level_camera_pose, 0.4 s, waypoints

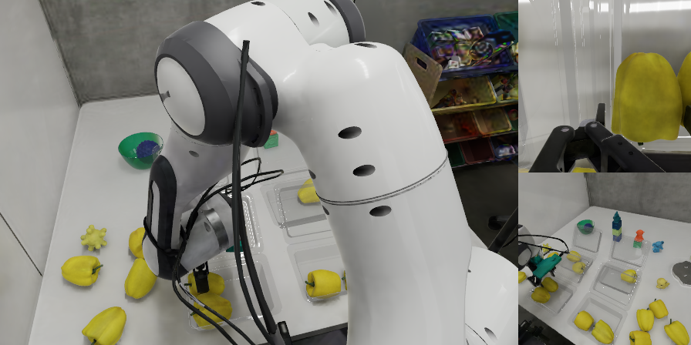R -138 791 517, 0 100 0, 21 0 -98, 76. Camera 860, 0 66 75, 100 0 0
R465698379500600500521500402076

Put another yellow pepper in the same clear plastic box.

R455686380500600500547500412076
